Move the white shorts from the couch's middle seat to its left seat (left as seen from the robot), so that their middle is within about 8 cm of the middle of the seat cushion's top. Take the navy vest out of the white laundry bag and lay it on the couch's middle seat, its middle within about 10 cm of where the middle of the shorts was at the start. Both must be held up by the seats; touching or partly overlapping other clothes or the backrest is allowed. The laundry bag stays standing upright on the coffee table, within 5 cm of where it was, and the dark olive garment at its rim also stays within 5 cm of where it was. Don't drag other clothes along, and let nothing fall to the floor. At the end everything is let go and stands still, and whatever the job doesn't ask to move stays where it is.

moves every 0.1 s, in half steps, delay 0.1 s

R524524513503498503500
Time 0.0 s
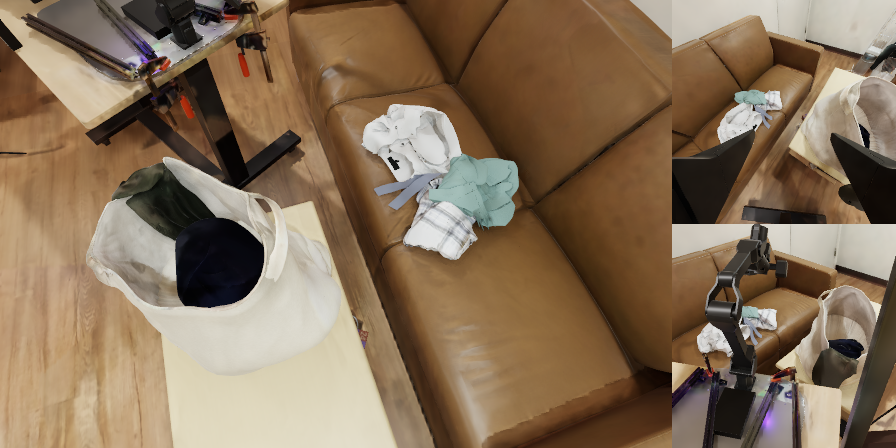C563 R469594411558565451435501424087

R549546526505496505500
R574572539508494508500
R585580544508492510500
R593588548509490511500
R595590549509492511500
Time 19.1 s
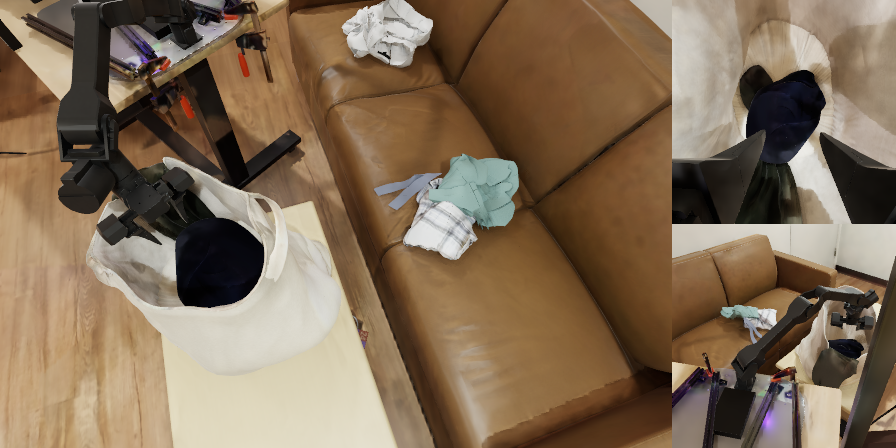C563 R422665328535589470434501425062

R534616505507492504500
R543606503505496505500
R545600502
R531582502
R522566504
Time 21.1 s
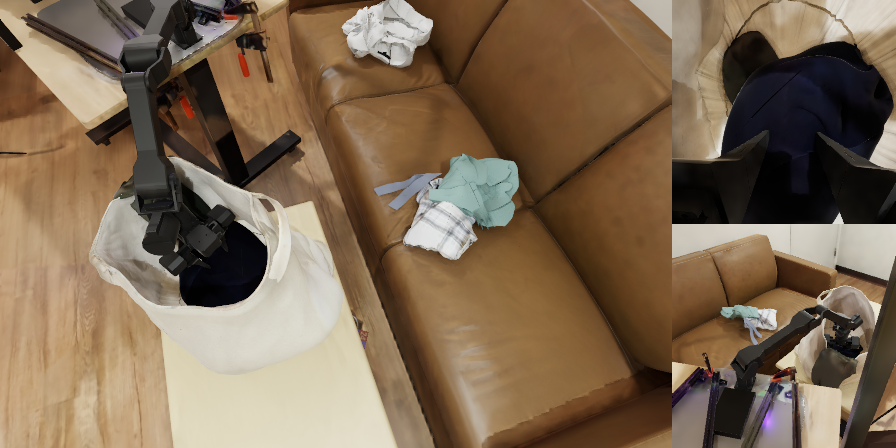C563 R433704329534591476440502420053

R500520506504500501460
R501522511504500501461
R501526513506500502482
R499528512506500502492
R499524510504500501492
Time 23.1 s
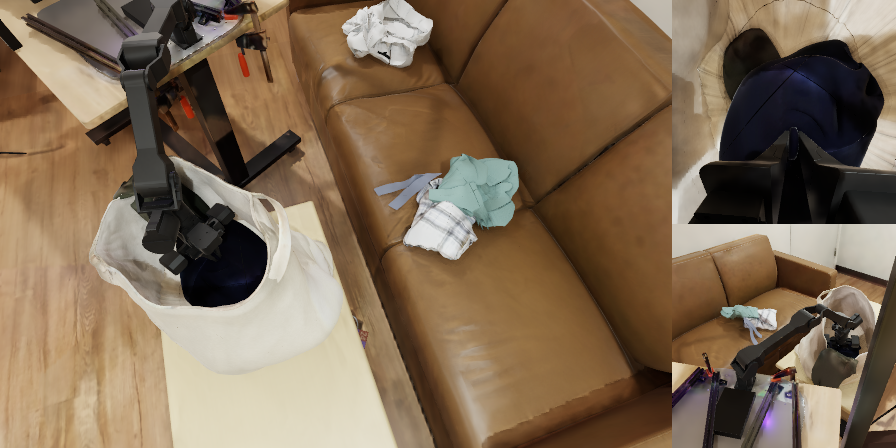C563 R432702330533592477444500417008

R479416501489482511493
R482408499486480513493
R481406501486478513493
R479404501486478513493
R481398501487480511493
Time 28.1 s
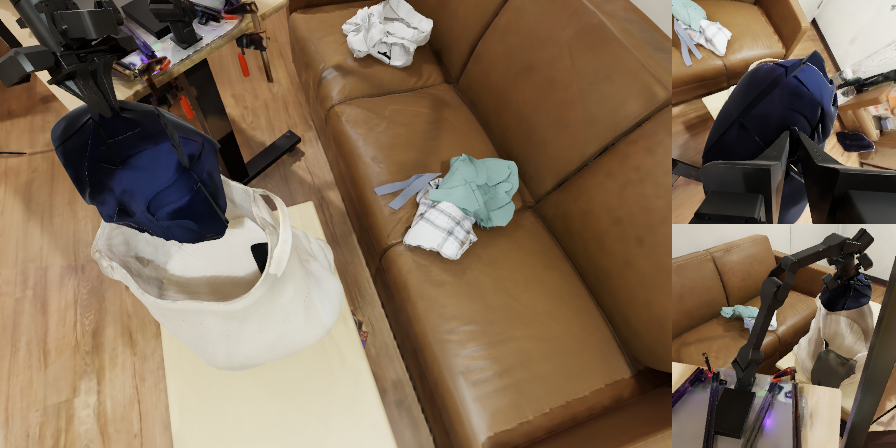C563 R422599345540575447474454415008

hold
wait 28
R529496514503500497493
R558490532505498495493
R593486552510498492493
R612484562513498491493
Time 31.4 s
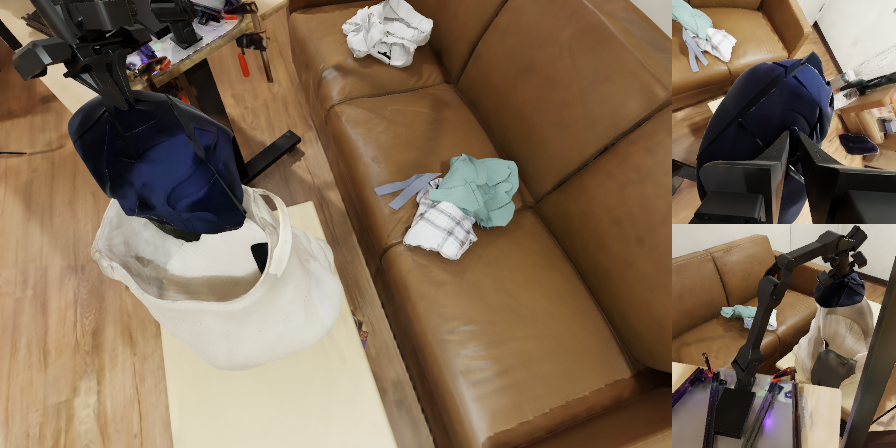C563 R427598348541575448473455415007

R619484566513498491493
R622486569513498491493
R620498570514498494493
R620508570514500494493
R620524570514500494493
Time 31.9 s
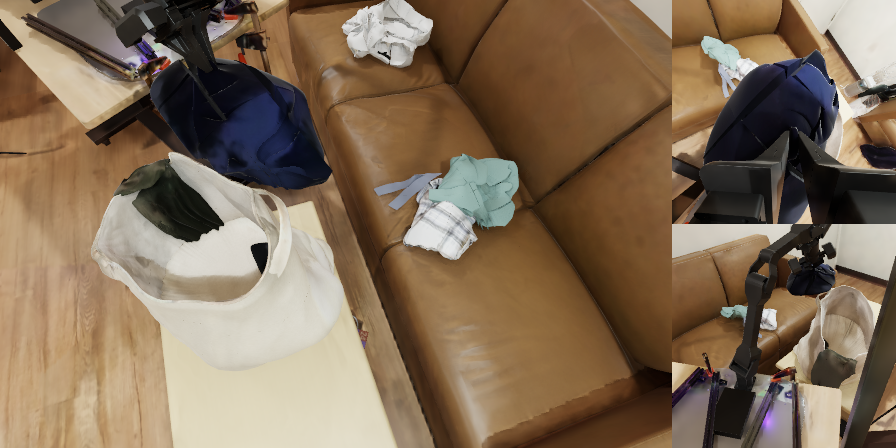C563 R459594366548577458472468409007

R618534569514500495493
R612550568512500495493
R606562566511500497493
R603576563511500497493
R599578562511500497493
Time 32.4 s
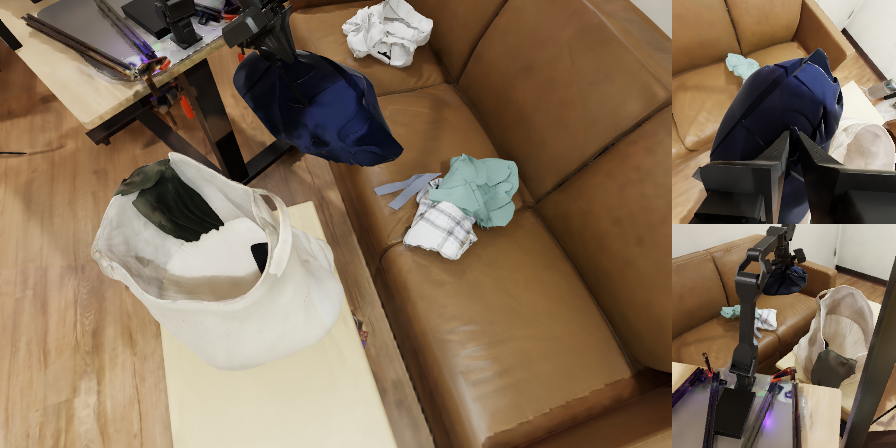C563 R488606384551579466472478407007

R599582562509500498493
R597582562509502498493
R594582565509500498493
R590584566510500501493
R589586568510498501493
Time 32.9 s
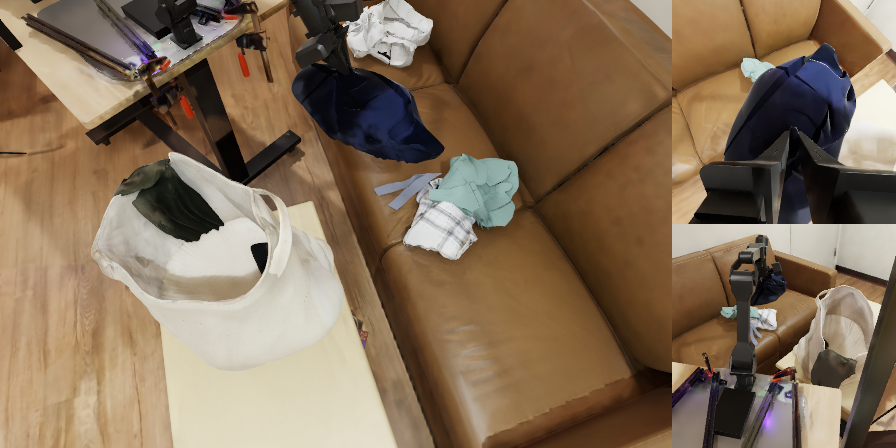C563 R510624398552580472471486405007

R586586571508496500493
R581588576508494500493
R576590577508494500493
R572592578508494502493
R570592579508492502493
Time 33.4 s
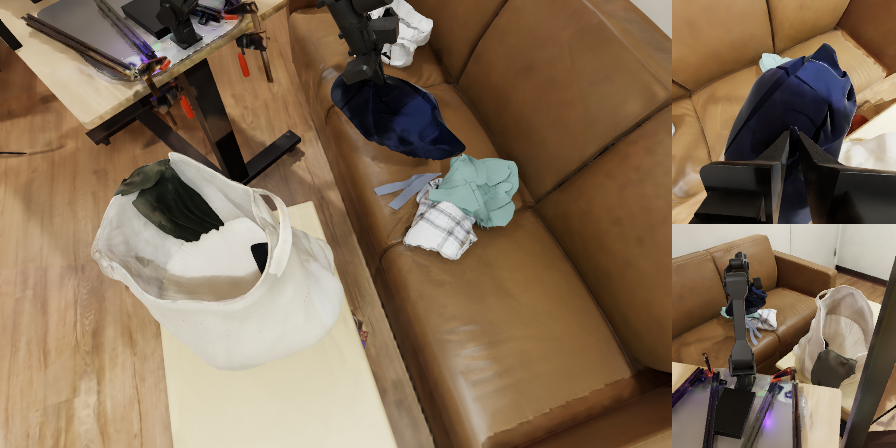C563 R532648418552583481475493403007

R564594584508490502493
R562594585505490504493
R557594586505490504493
R558594584505488504493
R549596571505490504493
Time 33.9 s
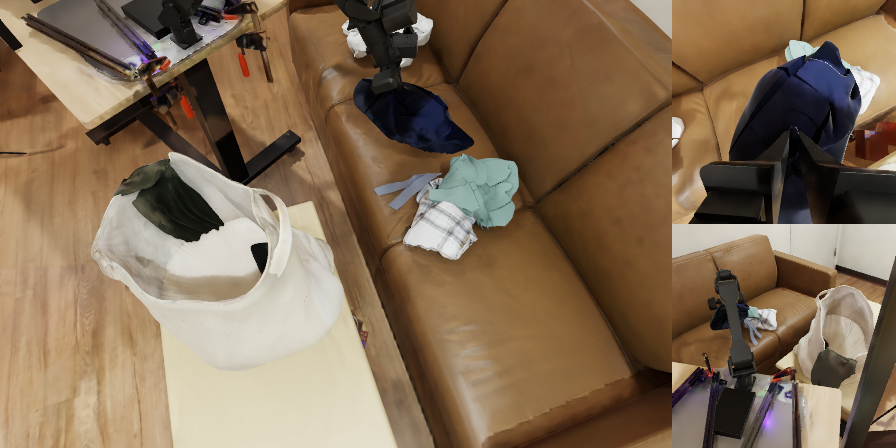C563 R547672440551585490484498401007

R541600561505492504493
R530600543503496503493
R522600533501496502493
R512598518
R506594510
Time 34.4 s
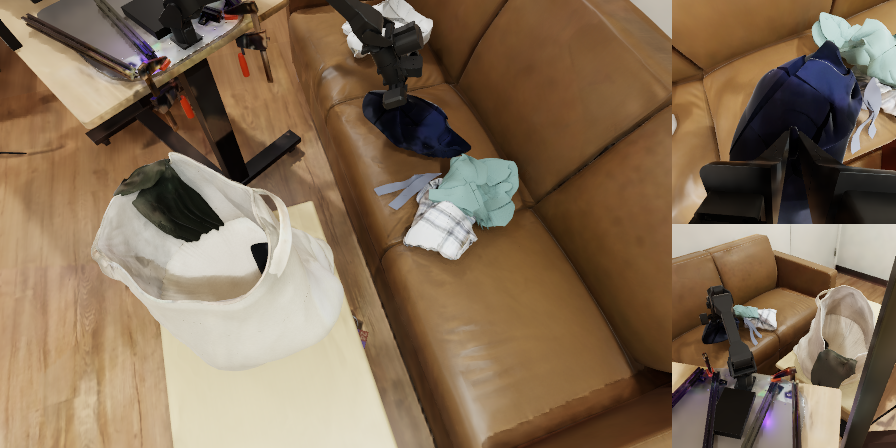C563 R555697452549587495490501401007

R501590502
R499584502501500502493
R500564500
R502548501
R500526500500500500540
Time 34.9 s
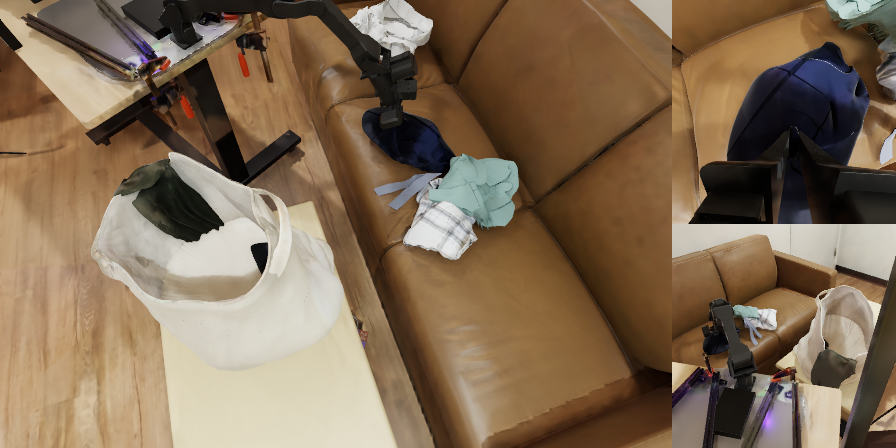C563 R555717453549587496490501401007

R498510499500500500540
R498504499499500502540
R496504499499502502521
hold
R498504501
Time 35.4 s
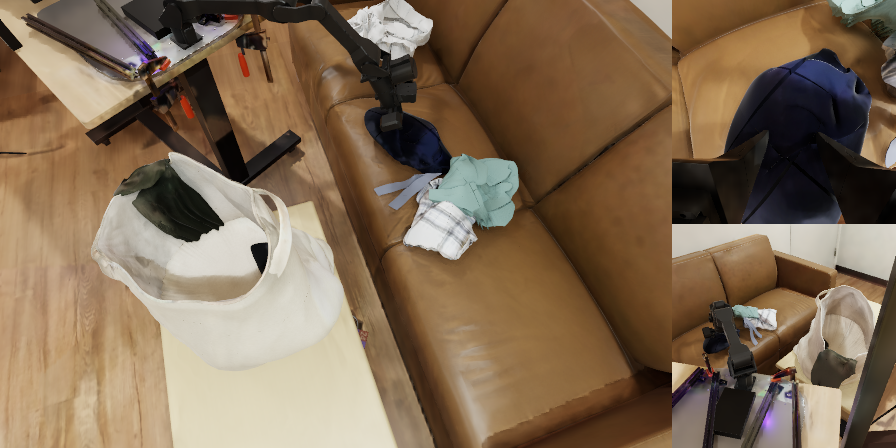C563 R555718453549587496490501401055

hold
hold
hold
hold
hold
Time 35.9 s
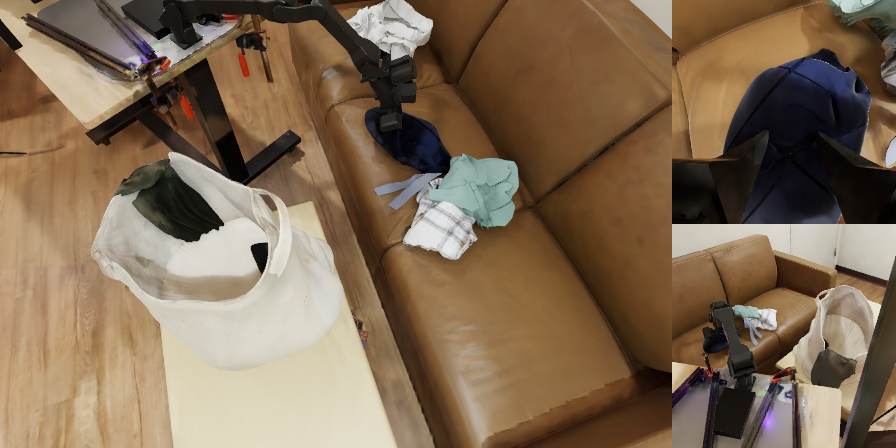C563 R555718453549587496489501401055

hold
hold
hold
hold
R487466501501500498508
R477430502501500498508
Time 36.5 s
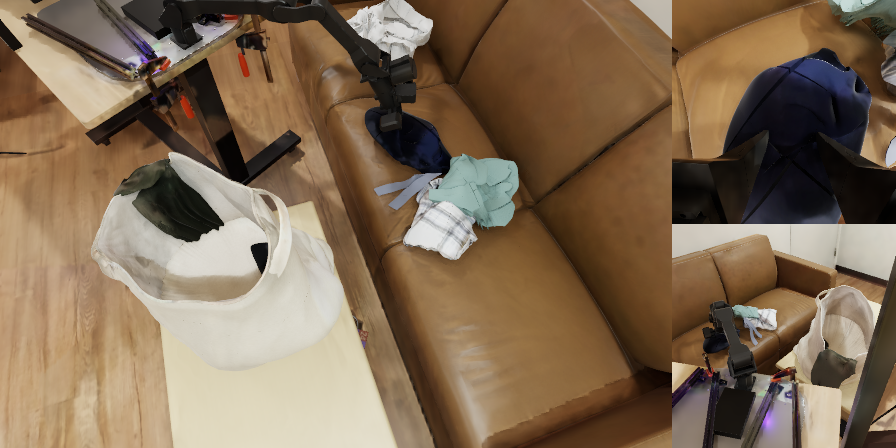C563 R555718453548587496489501401057

R465394505499500496513
R462368504500500494509
R459370505499500496514
R462378504499500496507
R468402504499500496510
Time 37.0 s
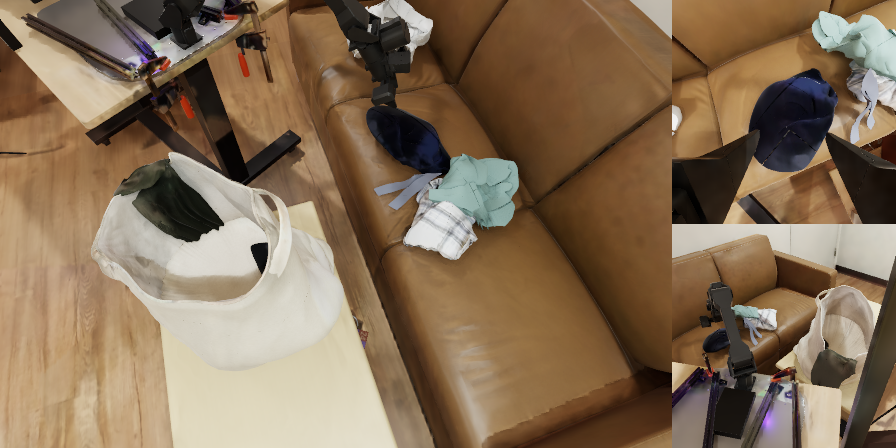C563 R547693454551586495489501401076

R472418505
R485456502
R494486500
hold
hold
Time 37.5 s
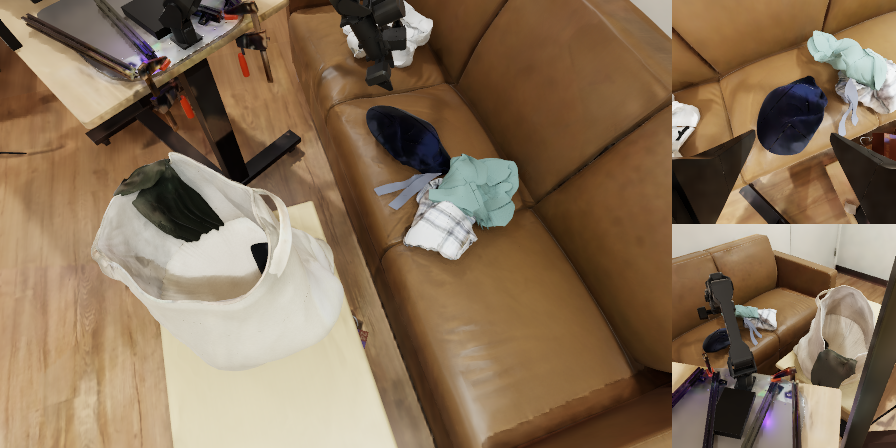C563 R543677454553585495489501401086

hold
hold
hold
hold
hold
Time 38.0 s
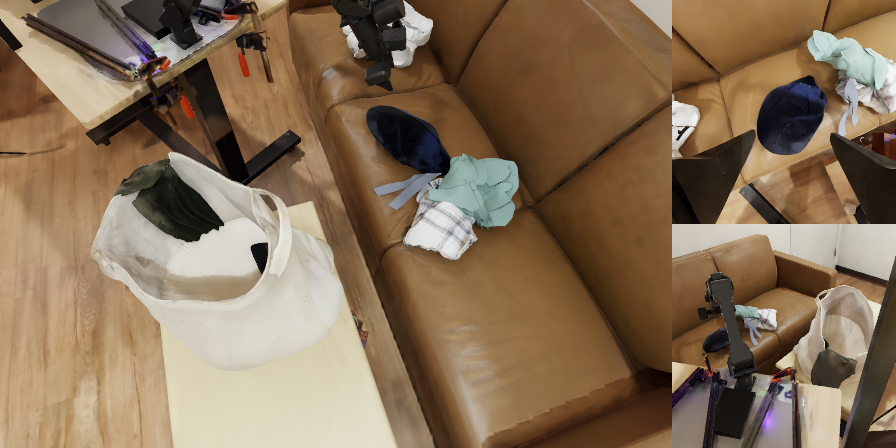C563 R542677454553585495489501401086

hold
hold
hold
hold
hold
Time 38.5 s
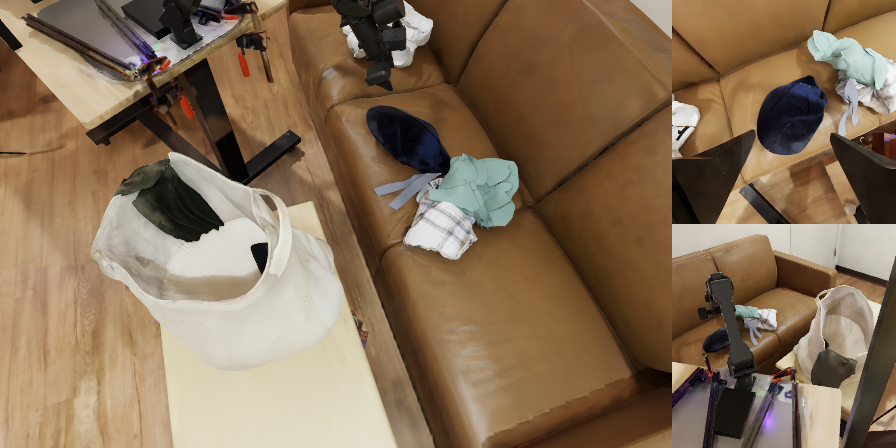C563 R542677454553585495489501401086

done
